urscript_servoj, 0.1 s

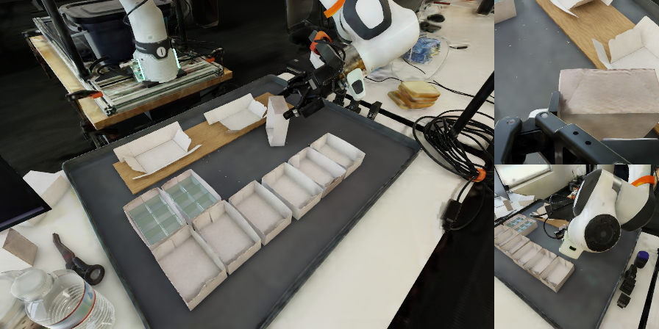R joints 36 57 -22 -68 -12 78 -37, 553 91 104, -49 -66 -57, -82 57 5, 84. Camera 919 -362 469, -52 47 -72, 66 75 1
servoj([0.6256, 0.9992, -0.3783, -1.1900, -0.2162, 1.3639, -0.6474])
rq_move(12)

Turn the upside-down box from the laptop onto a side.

servoj([0.6199, 1.0101, -0.3882, -1.1787, -0.2271, 1.3839, -0.6176])
rq_move(127)
